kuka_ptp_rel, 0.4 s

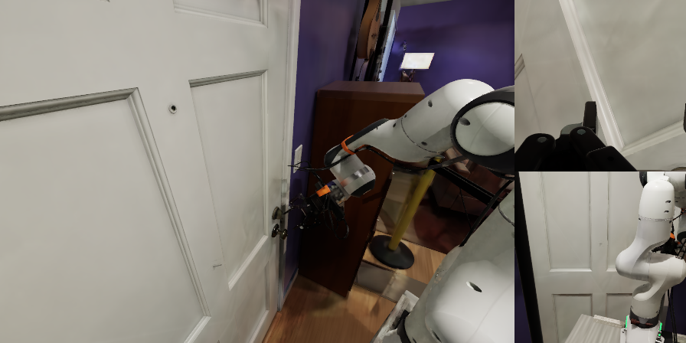R joints 1 -4 -25 -148 72 116 0, 460 7 -6, 38 78 -50, 82 -4 57, 62. Camera 95 442 549, 68 -53 -51, -63 -77 -4

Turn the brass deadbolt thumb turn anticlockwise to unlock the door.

PTP_REL {A1 -4.31, A2 10.85, A3 -1.14, A4 -2.39, A5 18.63, A6 -13.23, A7 5.95}
GRIP(48.7)
